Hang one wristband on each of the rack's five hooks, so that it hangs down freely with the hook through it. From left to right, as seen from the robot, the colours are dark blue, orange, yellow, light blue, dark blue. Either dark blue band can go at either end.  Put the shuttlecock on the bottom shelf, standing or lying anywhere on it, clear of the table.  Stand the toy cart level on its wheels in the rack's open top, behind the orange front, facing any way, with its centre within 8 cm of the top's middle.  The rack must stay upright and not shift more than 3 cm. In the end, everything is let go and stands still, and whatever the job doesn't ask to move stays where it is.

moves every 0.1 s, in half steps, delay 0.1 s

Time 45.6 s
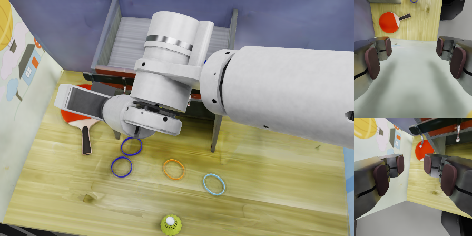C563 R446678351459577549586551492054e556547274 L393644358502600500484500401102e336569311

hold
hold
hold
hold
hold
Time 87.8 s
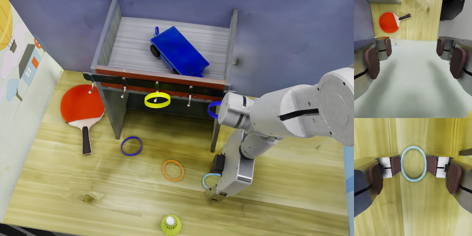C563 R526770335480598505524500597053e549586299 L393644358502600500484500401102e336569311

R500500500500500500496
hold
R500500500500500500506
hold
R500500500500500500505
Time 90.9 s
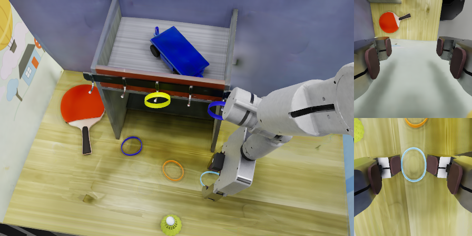C563 R521762335475596512533497594047e552578297 L393644358502600500484500401102e336569311

R456494478505534509500e534490509
R477490465505536505500e538490511
R496488448502536500500e542488510
R522486428497536492500e542488508
R545482406492540487500e546488507
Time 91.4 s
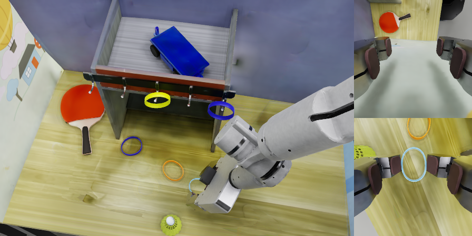C563 R519760325481595524562493578047e561576299 L393644358502600500484500401102e336569311

R556476389487532484500e542490508
R560472386487524482500e537490505
R560470386485518482500e535494505
R554470401485510484500e529494504
R543472423490508487500e523496503
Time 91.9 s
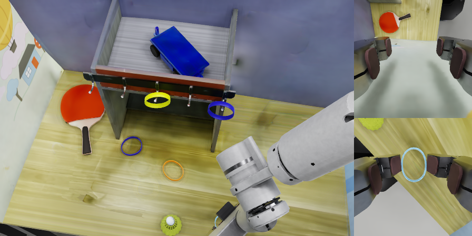C563 R535753295501599513576491564047e570573301 L393644358502600500484500401102e336569311

R525482454495504493500e512498502
R507494481e504498499
hold
hold
hold
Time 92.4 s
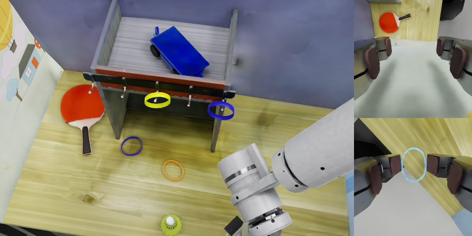C563 R538750289504599511577490563047e572570299 L393644358502600500484500401102e336569311

hold
R495488519504506499500e501488494
R480454570514524502500e496456472
R458408628527544508500e488416443
R440362667537558515500e481388412
R422324671542566524500e475380386
R408300655543566532500e470386367
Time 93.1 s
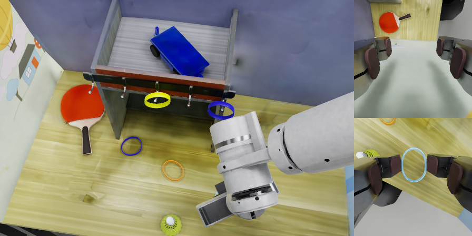C563 R525723320503594534597489520047e568554284 L393644358502600500484500401102e336569311

R403292626541558534500e469402359
R408310588535550533500e470428369
R421350552525536531500e478452394
R452408527515518520500e488472433
R483464511507506507500e494490475
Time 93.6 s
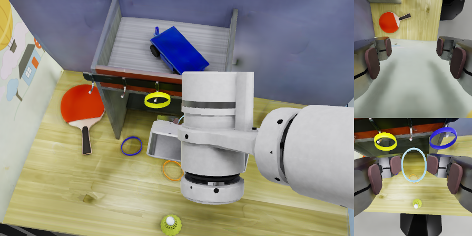C563 R504683340498582557597515481047e562535257 L393644358502600500484500401102e336569311

R496492503
hold
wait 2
R501504508
R503508518
R503510520
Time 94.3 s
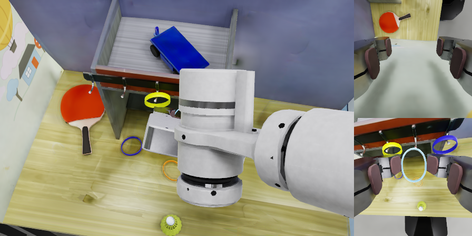C563 R503680343497581559596518480047e562535255 L393644358502600500484500401102e336569311

R505510519
R505510519e506510529
R503510520e509512531
R503510520
R503510520
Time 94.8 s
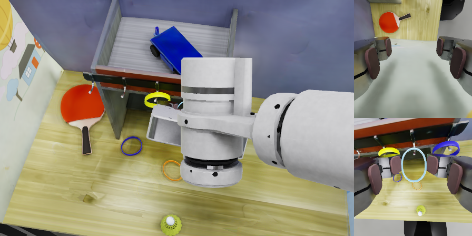C563 R504683348498581559596517480047e562537260 L393644358502600500484500401102e336569311

R502518514
R501526506
R502520502
R501518506e499512522
R499522508e498516529
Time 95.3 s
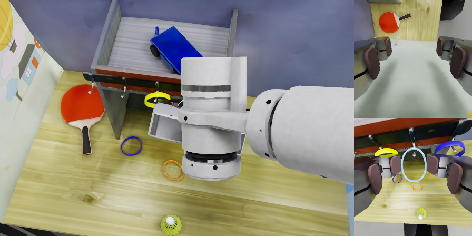C563 R505687351498581559596518480047e561539264 L393644358502600500484500401102e336569311

R499522506
R499518508
R501508504500500500519
R500500498500500498519
R499490492500500500509e514502512
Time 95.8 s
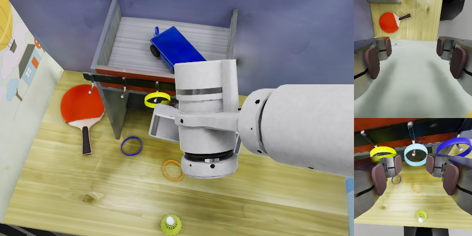C563 R505691352498581559596517480062e560541267 L393644358502600500484500401102e336569311

R498484486500500500505e522498509
R495482482
R496480484500500500505
R498480484500500500537
R496478484500500500534
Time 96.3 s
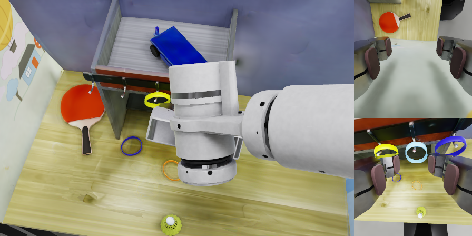C563 R504687348498581558596517480081e563540267 L393644358502600500484500401102e336569311

R495478482500500500510
R495478482e516494498
R499488492e512498502
R497498496
hold
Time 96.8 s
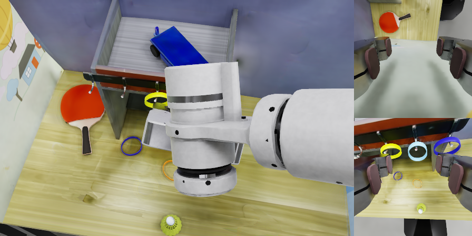C563 R503682345498581558597517480101e566539266 L393644358502600500484500401102e336569311

hold
R494508501498498500500e501504510
R477528506494490499500e503520534
R453554507488482498500e501540564
R434578506484476498500e501562589
R422600504482470499500e501584601
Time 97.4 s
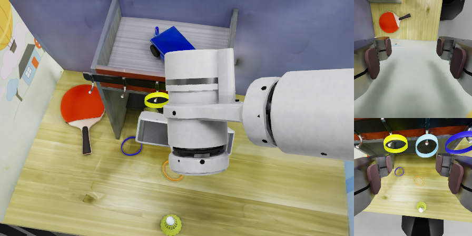C563 R496690346493585553598515489101e566545275 L393644358502600500484500401102e336569311

R417612500480468501500e501602605
R418624492478468501500e501616601
R423624485480468503500e497622587
R430620478484472504500e496620571
R444606476486476502500e494608553
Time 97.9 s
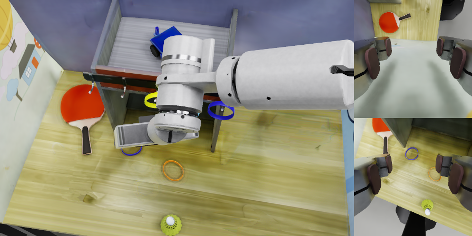C563 R475720346479592533597516517101e566572299 L393644358502600500484500401102e336569311

R458582478488482502500e493586535
R476550485494492503500e497552521
R491520493e499520506
R497504496
hold
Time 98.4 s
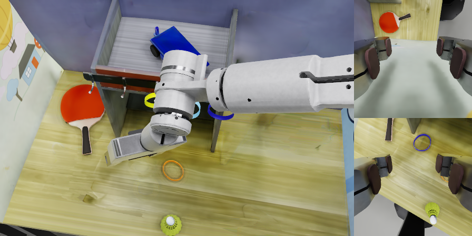C563 R467735342475593525594518527101e564591307 L393644358502600500484500401102e336569311

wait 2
R494528529506490497500e491532509
R489594587521468489500e470596519
R488644611530456481500e454640517
R491624574522466483500e461620508
R496554525507486493500e482552501
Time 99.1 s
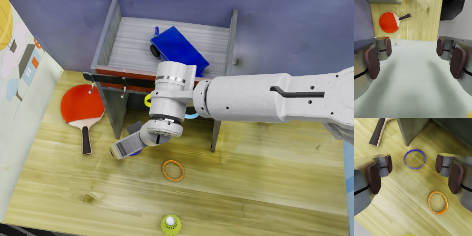C563 R466757361477591535585501553101e559606310 L393644358502600500484500401102e336569311

R495512497
hold
hold
hold
R497514505e496514499
R490538516e488540498
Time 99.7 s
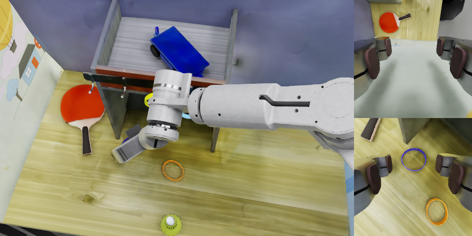C563 R465759362477591535584501554101e557612310 L393644358502600500484500401102e336569311

R490542516e487544496
R495522505e493522497
R498504500
hold
hold
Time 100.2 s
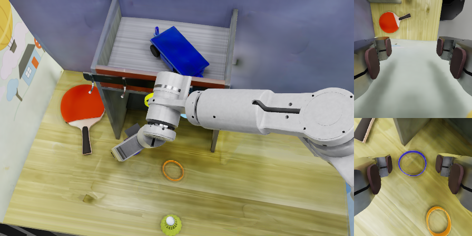C563 R463764364477591535584501554101e555618309 L393644358502600500484500401102e336569311

hold
R500506500500500500482
R498508500500500500482
R496508499
R496508499
R498508498
R498506500e509520503
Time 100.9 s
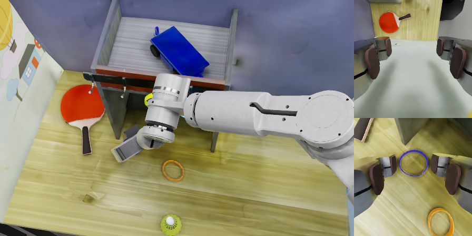C563 R463766364477591535584501554080e554620309 L393644358502600500484500401102e336569311

R498506500e509522503
R495506497
R498504498
R500502500
R500504500
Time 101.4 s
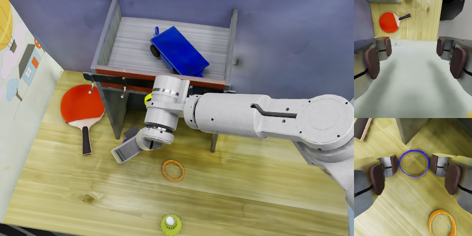C563 R462767364477591535584501554082e555623309 L393644358502600500484500401102e336569311

R500506500
R500504500
R500504498
Re506514501
R500504500500500500495e506514501
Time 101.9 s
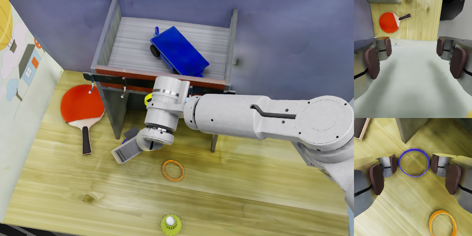C563 R462768364477591535584501555084e555623309 L393644358502600500484500401102e336569311

R496504499498502502494
R500504500
R500504500
hold
R500500500
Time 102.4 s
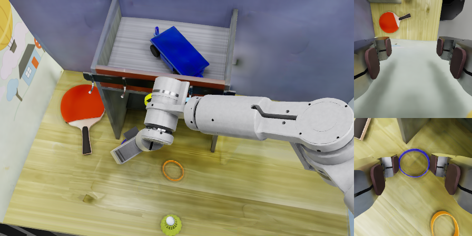C563 R462768363476591534584502554075e556625309 L393644358502600500484500401102e336569311

R500500500
R499496496
R500498498
hold
hold
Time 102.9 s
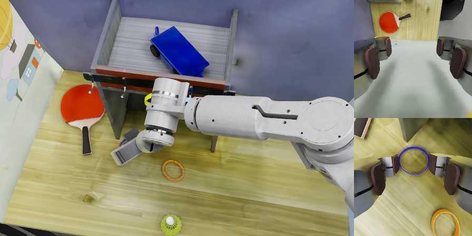C563 R462768363476591534584502554077e556625309 L393644358502600500484500401102e336569311

hold
hold
hold
hold
hold
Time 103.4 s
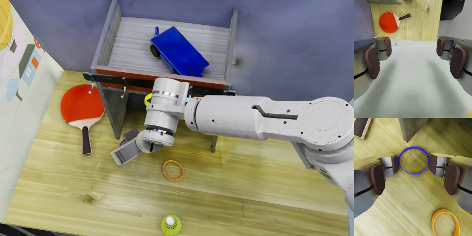C563 R462768363476591534584502554077e556625309 L393644358502600500484500401102e336569311

hold
hold
hold
hold
hold
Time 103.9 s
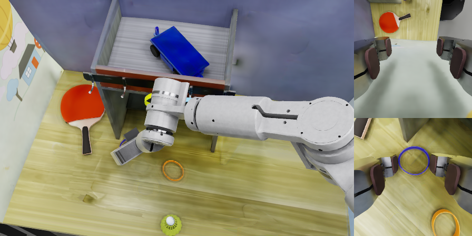C563 R462768363476591534584502554078e556625309 L393644358502600500484500401102e336569311

hold
hold
hold
hold
hold
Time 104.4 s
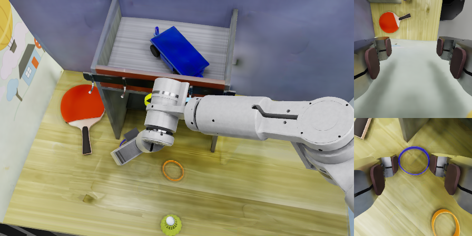C563 R462768363476591534584502554076e556625309 L393644358502600500484500401102e336569311

hold
hold
hold
hold
hold
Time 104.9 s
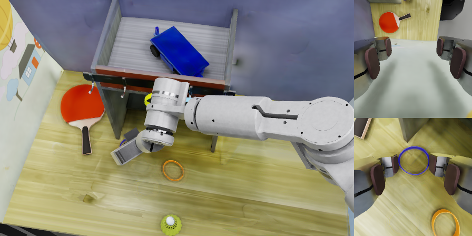C563 R462768363476591534584502554074e556625309 L393644358502600500484500401102e336569311

hold
hold
hold
hold
hold
